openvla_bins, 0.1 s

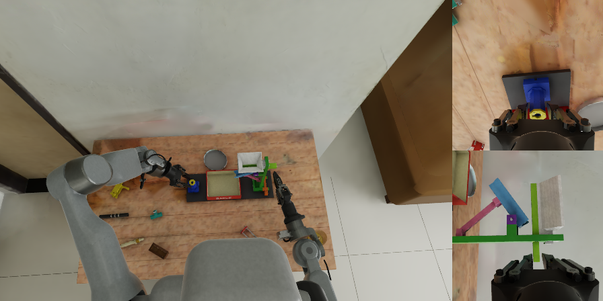R 190 95 1126, -29 -85 43, -1 -45 -89, 19. L -159 143 1270, 51 41 76, 4 -89 45, 34. Camera 1272, 0 -44 -90

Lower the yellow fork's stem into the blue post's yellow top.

128 128 128 128 128 128 54 120 124 120 128 127 125 95
